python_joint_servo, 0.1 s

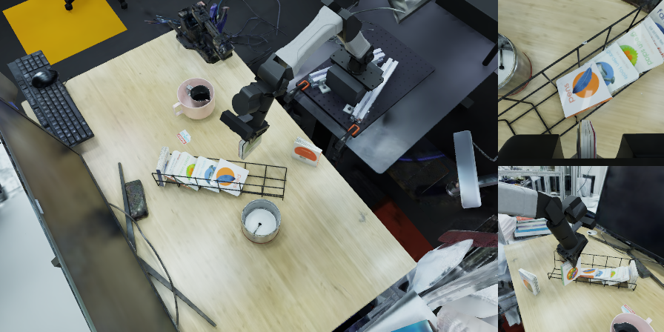R joints 0 125 109 -45 -1 -6, 504 -2 146, 49 2 -87, 9 -100 3, 14. Camera 942 470 1245, -30 -33 -89, -74 67 0
arm.servo_j([-0.004, 2.181, 1.903, -0.780, -0.025, -0.099])
arm.gripper.move(0.014)

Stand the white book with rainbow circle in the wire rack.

arm.servo_j([0.057, 2.271, 2.070, -0.851, -0.109, -0.281])
arm.gripper.move(0.000)
